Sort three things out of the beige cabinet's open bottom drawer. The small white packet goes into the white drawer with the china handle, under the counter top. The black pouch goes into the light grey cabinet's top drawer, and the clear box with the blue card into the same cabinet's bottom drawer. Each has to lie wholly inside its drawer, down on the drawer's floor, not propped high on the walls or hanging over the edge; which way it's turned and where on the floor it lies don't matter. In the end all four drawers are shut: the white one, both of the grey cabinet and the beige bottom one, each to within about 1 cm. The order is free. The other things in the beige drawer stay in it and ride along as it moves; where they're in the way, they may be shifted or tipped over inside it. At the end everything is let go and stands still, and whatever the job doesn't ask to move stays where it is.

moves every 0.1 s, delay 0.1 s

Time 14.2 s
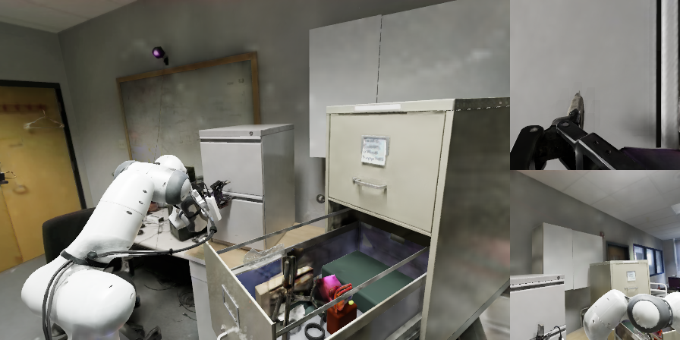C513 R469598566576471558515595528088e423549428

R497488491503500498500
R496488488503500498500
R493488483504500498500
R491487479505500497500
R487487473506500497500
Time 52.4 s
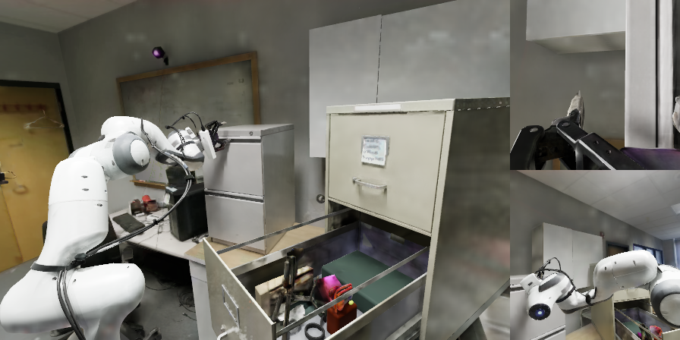C513 R470522566576472558514595527088e403529413

R499483504504500498500
R499483504504500498500
R499484503504500497500
R499484502504500497500
R499484501503500497500
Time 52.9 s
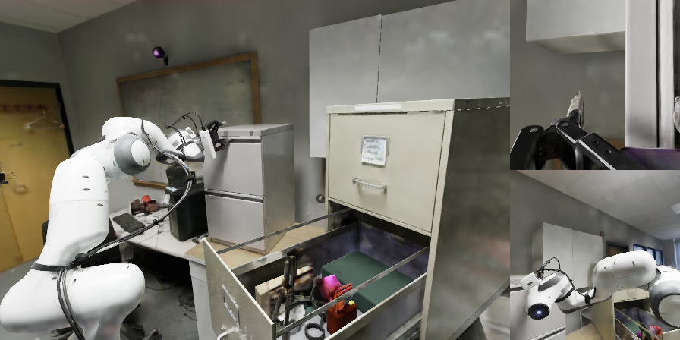C513 R470522567576472558514595527088e403529414

R498485501503500498500
R498485500503500498500
R498485499503500498500
R498485499503500498500
R498485499503500498500
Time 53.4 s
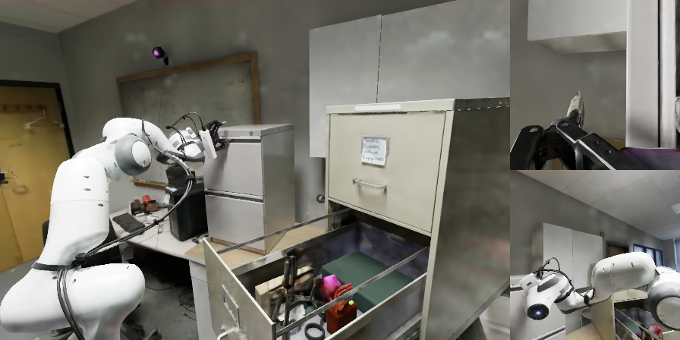C513 R470522567576471558515595528088e403530414

R498486499503500499500
R498486499503500499500
R498486498503500499500
R498486498503500499500
R498486498503500499500
R497487497503500499500
R496488495503500499500
R494488491503500498500
R492488487504500498500
R489488481505500498500
R485487474506500497500
R480488464506500497500
R475488455506500497500
R468488440506499497500
R463488429507498497500
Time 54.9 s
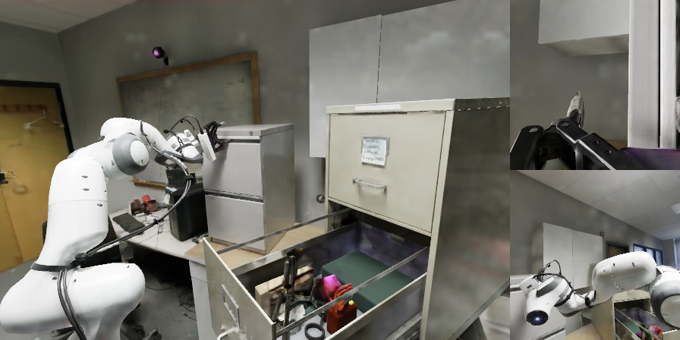C513 R468522563576465555519593533088e402529413

R500500500500500500500
R500500500
R502500504
R502500504
R502500503e501503503
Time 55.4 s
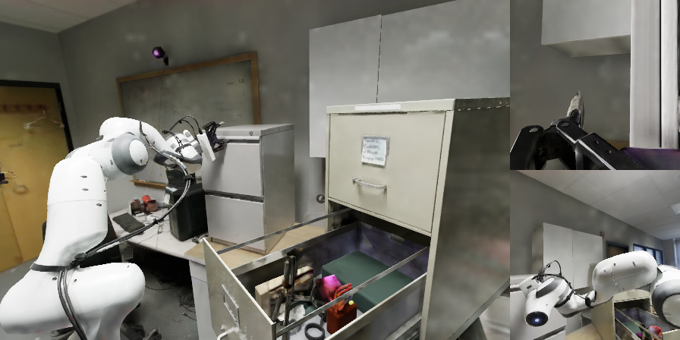C513 R468521564576465554519592533088e401529413

R501500502
hold
hold
hold
R501495501497499502500
R501489501495498502500
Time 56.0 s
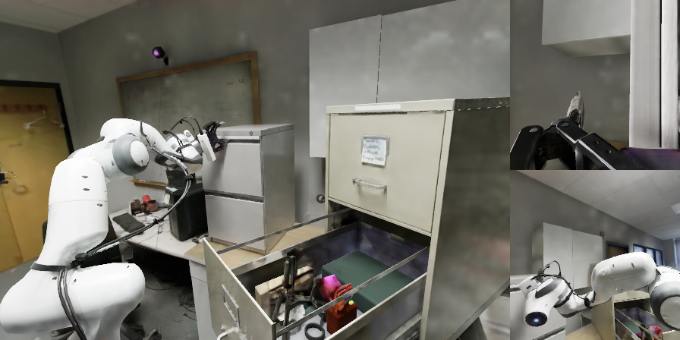C513 R469521565576465555518593533088e402529414

R500487500495498502500
R499485498497498501500
R498485495
R497484493
R497484493
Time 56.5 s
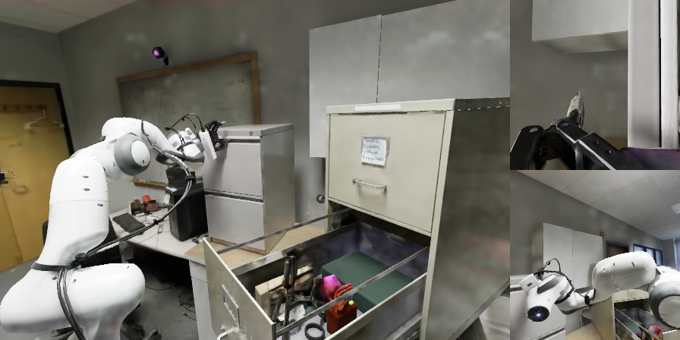C513 R470521567576469557515594530088e402529414

R497484493
R497484493
R497484492
R497484492
R497484492
R497484492
R497484492
R497484492
R497484492
R497484492
R497484492
R497484492
R496486491
R495488489
R493488485
R491488481501500499500
R488488475502500498500
R484487468503500498500
R478487456504500497500
R473488446506500497500
R500500500500500500500
hold
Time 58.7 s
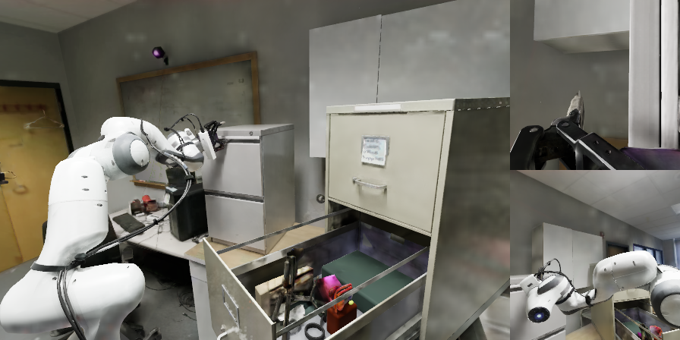C513 R469521566576468557517594530088e402529413

R503500505
R502500505
R502500504e501504504
R501500503
hold
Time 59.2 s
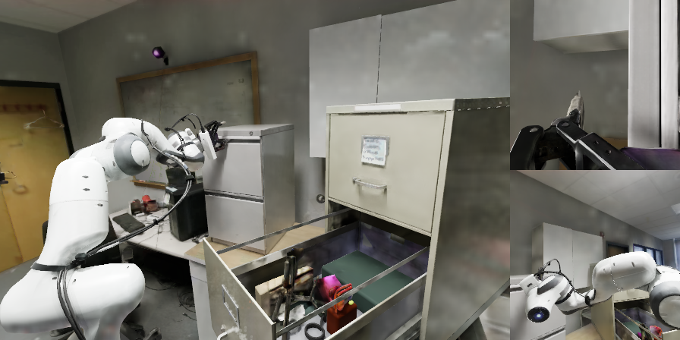C513 R469521567576468557516594531088e402529414

hold
hold
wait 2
R499496499
R499492497
R498490495
